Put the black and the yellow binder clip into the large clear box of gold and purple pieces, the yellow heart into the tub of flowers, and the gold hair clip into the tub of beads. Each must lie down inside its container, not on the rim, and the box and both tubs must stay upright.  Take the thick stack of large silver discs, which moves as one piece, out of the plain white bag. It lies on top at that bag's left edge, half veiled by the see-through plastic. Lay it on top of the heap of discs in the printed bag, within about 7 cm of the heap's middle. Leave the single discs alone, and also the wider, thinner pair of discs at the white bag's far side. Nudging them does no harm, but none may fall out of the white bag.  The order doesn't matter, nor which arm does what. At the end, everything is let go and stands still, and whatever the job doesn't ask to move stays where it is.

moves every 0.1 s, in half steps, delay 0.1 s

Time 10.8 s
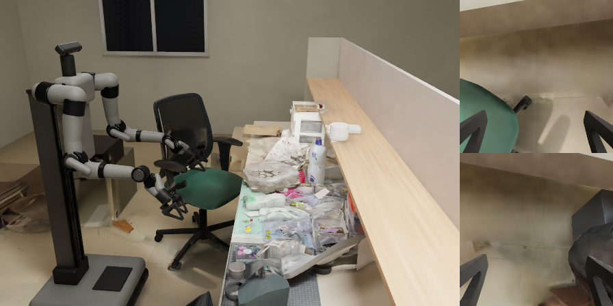C520 R452713632572567481491481402089e337660656 L468714772575566505489519402089e351661774

R500456498e500456500 L500456500e500456500
R500466498e500466500 L500466500e500466500
R500482500e500480500 L500480500e500480500
R500492500e500490500 L500494500e500490500
Re500494500 Le500494500
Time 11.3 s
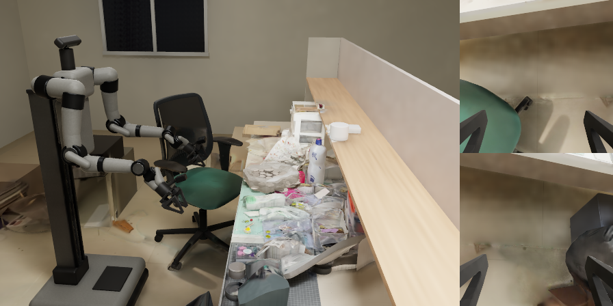C520 R452708632572567481491481402089e337654655 L468708772575566505489519402089e351655775

Re500494502 Le500494500
Re500494502 Le500494500
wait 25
R480490500497488508460 L475492491505514507479
R460482499492474515460 L449486480512526513479
R449480498490468517462 L437484478514534516490
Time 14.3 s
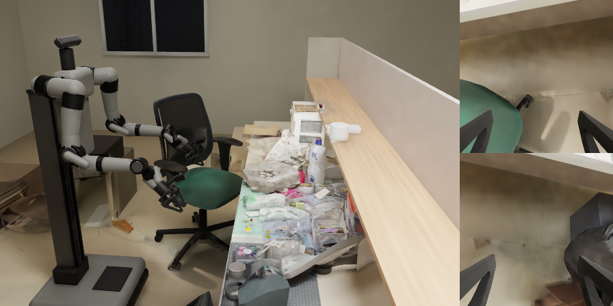C520 R449704632570569484500478402054e334653651 L464705770573568501481523405066e349654779

R444488501491468521482 L431494480512534519500
R444490505493468521500 L434492484512532519500
R446484503493468521500 L435488482514532516500
R444484501491468521500 L435488480514534516500
R444484503491466521500 L435488482514534518500
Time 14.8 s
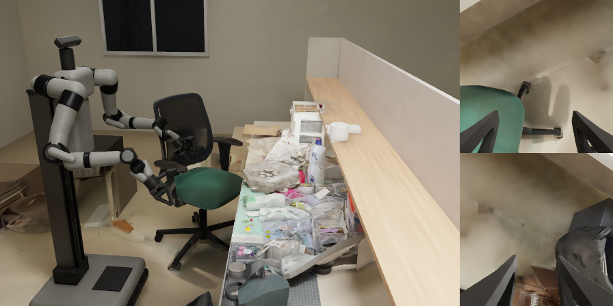C520 R437700631561579494528472408035e326645636 L450703764562578492453528416067e343649793

R444488503493468521500 L436488484514534518500
R444488501493468521500 L437484481512534519500
R442486503493468521500 L441480483514532516500
R442484503493468521500 L443476483514532514500
R444484503491468521500 L441478481514534516500
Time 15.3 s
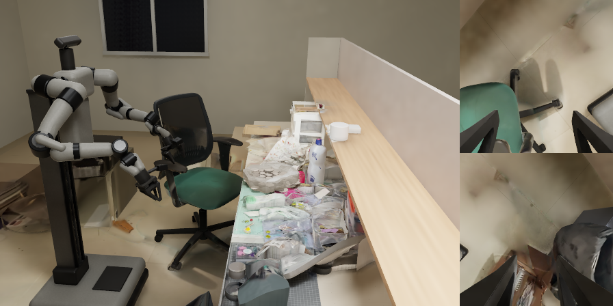C520 R423695631546589503559472424035e321629620 L430701758543589485425526439067e344637807

R444484503491468521500 L446478486516534516500
R444484503493468521500 L448476486516532514500
R446482501493468521500 L450474486514532512500
R442484501493468523500 L448474484514532514500
R445480499491468521500 L448474484514532514500e540426511
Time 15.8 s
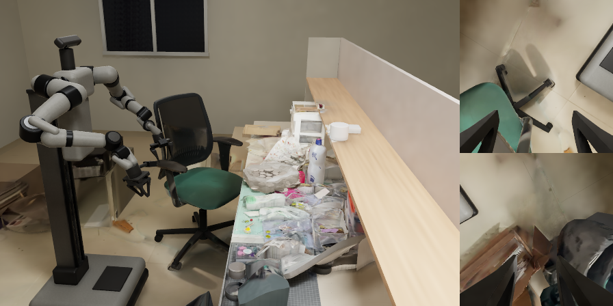C520 R410691632527596506582480447035e319610612 L414699753524596487407518467067e350622814

R447478498490468519500 L452472484514532512500e541426505
R445478499493468521500e513404490 L458470487514532512500
R466486498496482513500 L485476492509520505500
R471486497495486511500 L485480492507516505500
R466488504496482515500 L474484487509520507500
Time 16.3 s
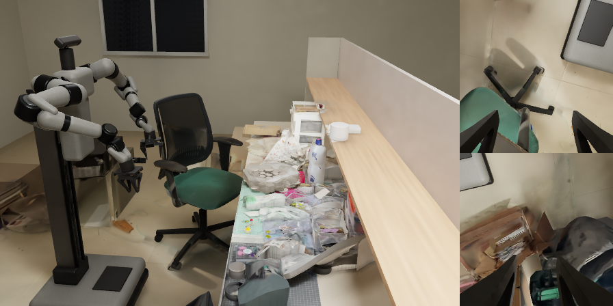C520 R401686631514599503594487467035e321592609 L402694749511599492401510491067e357610814

R462488503496480515500 L468484486509520509500
R480492498497488506500 L493486491504512503500e521470491
R484492500499492506500 L497488494504510501500e521470491
R482492502499490508500 L493488493504510501500
R480492502499490508500 L490488487502510504500
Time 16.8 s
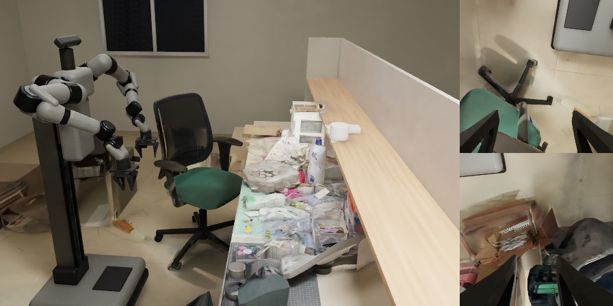C520 R395684631506600502598495479035e322585609 L395693747504600497400504503067e360604813

R484494502499492506500 L493490491502510504500
R486494502499492506500 L493492493502508504500
R486494502499490504500 L491492493502508504500
R486494500499492504500 L493492491502508502500e517478490
R488494499499494504500e492496501 L493494493502508502500e517476490
